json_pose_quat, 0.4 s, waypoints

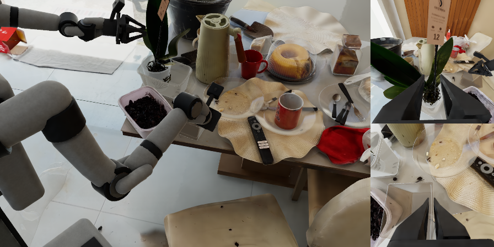R 568 -171 76, 54 34 -77, 33 -93 -18, 10. L 579 151 262, 80 -56 -21, -58 -82 0, 34. Camera -87 -751 990, 47 49 -73, 72 -69 0
{"right": {"position": [0.568, -0.171, 0.076], "rotation": [0.137, -0.933, -0.131, -0.307], "gripper": 0.010}, "left": {"position": [0.579, 0.151, 0.262], "rotation": [0.191, 0.743, -0.233, 0.597], "gripper": 0.034}}

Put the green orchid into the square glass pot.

{"right": {"position": [0.564, -0.176, 0.082], "rotation": [0.134, -0.933, -0.129, -0.309], "gripper": 0.036}, "left": {"position": [0.610, 0.115, 0.249], "rotation": [0.193, 0.740, -0.236, 0.599], "gripper": 0.035}}
